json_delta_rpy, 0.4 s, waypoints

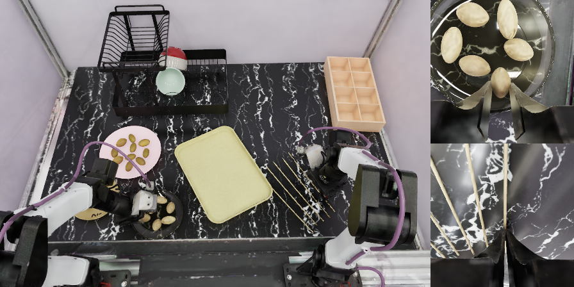R 231 -363 14, 13 5 -99, 47 -88 2, 1. L 182 189 28, -1 -64 -77, -100 2 0, 22. Camera -151 -25 956, 53 -1 -85, -4 -100 -1

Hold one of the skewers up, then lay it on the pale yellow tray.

{"right": {"position": {"x": 5.2, "y": 5.8, "z": 5.2}, "rotation": {"roll": 10.5, "pitch": -18.2, "yaw": 0.1}, "grip": 0.00}, "left": {"position": {"x": 0.2, "y": -0.1, "z": 0.4}, "rotation": {"roll": 0.0, "pitch": -0.1, "yaw": 0.0}, "grip": 0.23}}
